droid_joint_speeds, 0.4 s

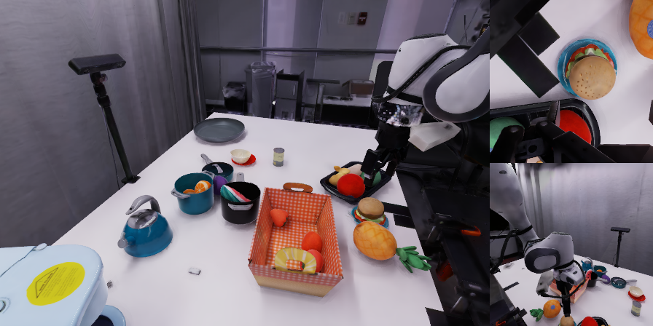R joints -26 1 6 -159 1 161 19, 363 -135 137, 0 0 -100, 64 77 0, 88. Camera 518 512 525, 27 -81 -51, -95 -32 0

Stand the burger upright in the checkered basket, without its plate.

[0.05, 0.46, -0.08, 0.08, -0.15, 0.39, 0.11, 0.00]
